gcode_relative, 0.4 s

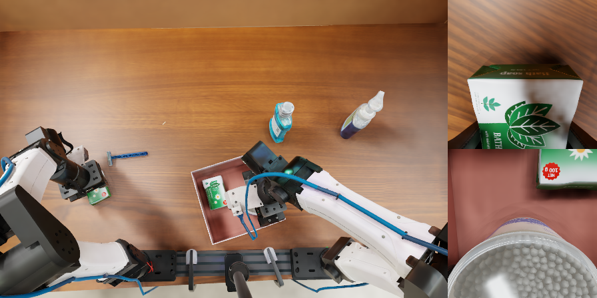R 155 -55 62, -7 24 -97, 95 30 0, 91. L 201 383 22, -6 -4 -100, 45 -90 1, 50. Camera 64 29 787, 30 -1 -95, -1 -100 0

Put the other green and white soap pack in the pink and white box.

T1 G91 G1 X5.4 Y2.1 Z57.8 A0.2 B0.1 C-1.5 S89.8
T2 G91 G1 X-7.5 Y-58.6 Z63.7 A0.8 B-0.5 C-0.8 S36.5
